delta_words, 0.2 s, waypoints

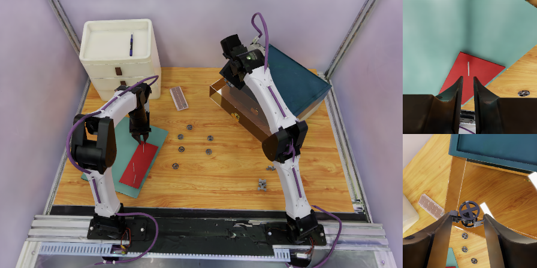R 108 741 675, 12 76 64, 76 35 -55, 45. L -244 906 506, -7 100 3, 99 7 9, 12. Camera 957, -1 86 51, 100 1 0

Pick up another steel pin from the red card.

R right 1 up 3 near 3 tipaway 0 close 6 L close 1
